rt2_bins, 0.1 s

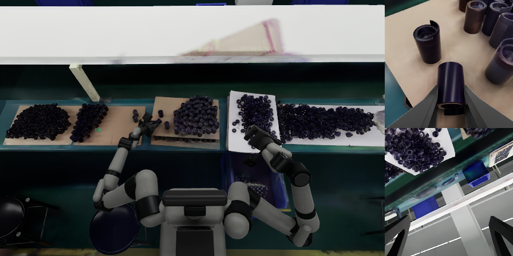R 275 -266 422, 79 -3 -61, 34 85 40, 89. L 523 211 79, 63 -62 -46, -70 -72 0, 26. Camera -117 17 1197, 48 -2 -88, -2 -100 1

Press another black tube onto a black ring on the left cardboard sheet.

0 128 128 128 128 128 128 2 127 128 135 128 128 128 255
